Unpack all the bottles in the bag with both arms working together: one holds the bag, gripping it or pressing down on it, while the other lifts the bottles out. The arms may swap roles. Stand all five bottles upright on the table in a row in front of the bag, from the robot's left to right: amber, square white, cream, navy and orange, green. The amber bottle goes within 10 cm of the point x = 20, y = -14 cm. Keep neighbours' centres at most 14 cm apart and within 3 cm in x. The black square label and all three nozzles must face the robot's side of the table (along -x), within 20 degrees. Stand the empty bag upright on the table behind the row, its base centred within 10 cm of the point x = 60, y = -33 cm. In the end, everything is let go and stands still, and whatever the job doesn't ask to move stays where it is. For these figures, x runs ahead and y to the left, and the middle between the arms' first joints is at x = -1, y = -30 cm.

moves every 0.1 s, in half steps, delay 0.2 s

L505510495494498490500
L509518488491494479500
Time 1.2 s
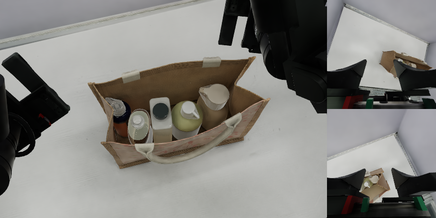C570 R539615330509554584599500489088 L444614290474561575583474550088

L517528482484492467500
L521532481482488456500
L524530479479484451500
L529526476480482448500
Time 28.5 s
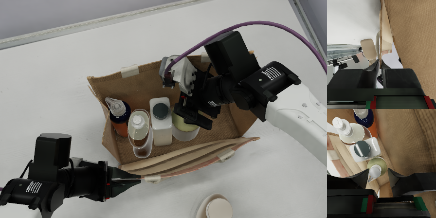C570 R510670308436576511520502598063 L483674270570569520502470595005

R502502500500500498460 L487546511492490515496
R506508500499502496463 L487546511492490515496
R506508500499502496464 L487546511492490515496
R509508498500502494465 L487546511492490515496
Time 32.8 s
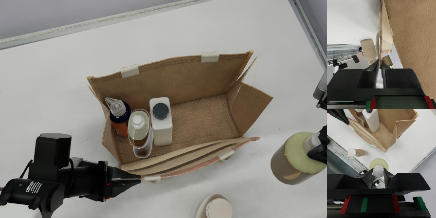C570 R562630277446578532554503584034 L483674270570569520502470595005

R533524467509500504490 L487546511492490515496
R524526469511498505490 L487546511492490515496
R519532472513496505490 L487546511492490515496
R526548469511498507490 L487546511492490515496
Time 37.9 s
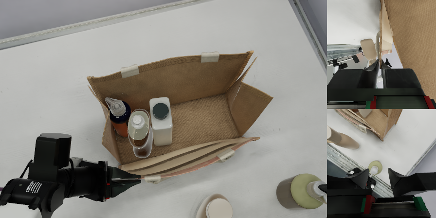C570 R573650271443574536552498585065 L483674270570569520502470595005

R428464542493490504500 L487546511492490515496
R451468539 L487546511492490515496
R448466545504498499495 L487546511492490515496
R441468547506496500495 L487546511492490515496
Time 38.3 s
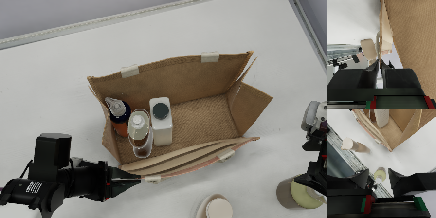C570 R559646274435574520539509592065 L483674270570569520502470595005

R425468551508490500500 L487546511492490515496
R443470547508496500500 L487546511492490515496
R441472547510498502500 L487546511492490515496
R435470546512498503500 L487546511492490515496
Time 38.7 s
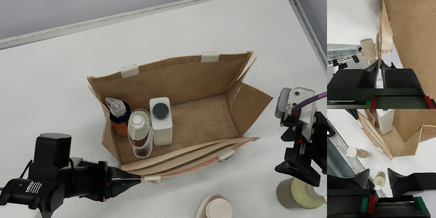C570 R548645279434574514532511594061 L483674270570569520502470595005

R419468550512492503500 L487546511492490515496
R435472546512496503500 L487546511492490515496
R433474547512496503494 L487546511492490515496
R429476544514498503494 L487546511492490515496
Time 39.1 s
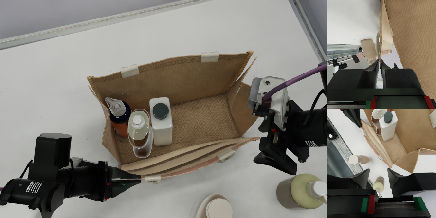C570 R538643283432573510527511596061 L483674270570569520502470595005

R412470546514494503495 L487546511492490515496
R429472544514496503500 L487546511492490515496
R429476544513498505500 L487546511492490515496
R426476541515498506500 L487546511492490515496
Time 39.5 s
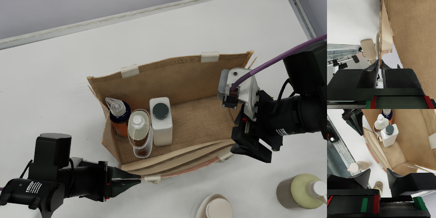C570 R527643286432573507522511597055 L483674270570569520502470595005

R409474541515496506500 L487546511492490515496
R422474538515496506500 L487546511492490515496
R424478541515498508500 L487546511492490515496
R422480538515498508500 L487546511492490515496
